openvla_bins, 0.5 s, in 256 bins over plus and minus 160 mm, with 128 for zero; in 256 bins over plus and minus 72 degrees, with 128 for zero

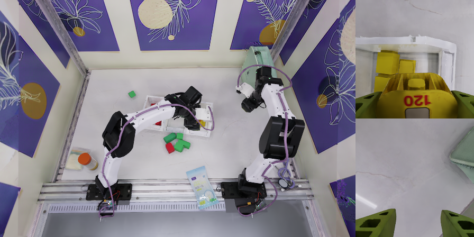R 360 -69 975, 5 23 97, 74 -67 12, 40. L 102 9 959, 50 30 81, -8 95 -29, 60. Camera 946, -1 -50 -86

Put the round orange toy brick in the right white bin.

128 128 128 128 128 128 111 128 129 129 128 128 128 135
